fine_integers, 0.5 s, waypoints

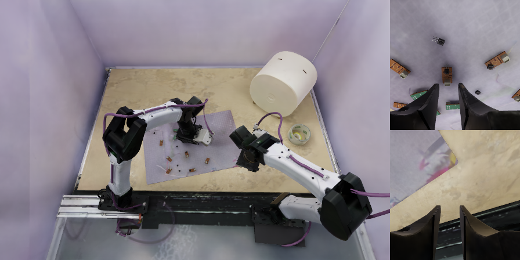R 172 -179 80, 31 -10 -95, -33 -94 -1, 26. L 301 80 23, -8 -20 -98, -94 34 0, 25. Camera -139 -23 915, 48 7 -87, 8 -100 -3
17227,-17867,7950,30051,-5164,5062,2553,30094,8022,2296,17023,-24168,1828,2517

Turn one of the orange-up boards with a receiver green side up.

17212,-17863,7943,30051,-5161,5054,2568,30040,7881,2111,16919,-24006,1938,2594
